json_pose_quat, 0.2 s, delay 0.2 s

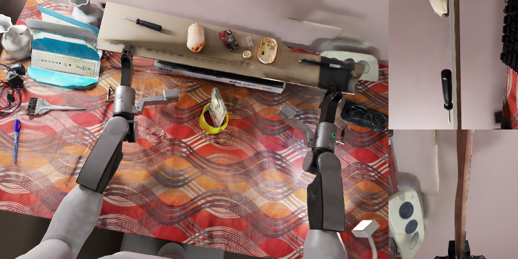R 613 -379 161, 99 -16 0, 0 0 100, 8. L 607 246 161, 98 19 0, 0 0 -100, 8. Camera 156 18 850, 33 -1 -95, 17 -98 7
{"right": {"position": [0.613, -0.379, 0.161], "rotation": [0.539, 0.539, 0.457, 0.459], "gripper": 0.008}, "left": {"position": [0.607, 0.246, 0.161], "rotation": [0.545, -0.545, 0.450, -0.452], "gripper": 0.008}}

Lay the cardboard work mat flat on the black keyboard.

{"right": {"position": [0.624, -0.379, 0.136], "rotation": [0.537, 0.539, 0.458, 0.459], "gripper": 0.000}, "left": {"position": [0.619, 0.246, 0.137], "rotation": [0.545, -0.546, 0.448, -0.452], "gripper": 0.000}}
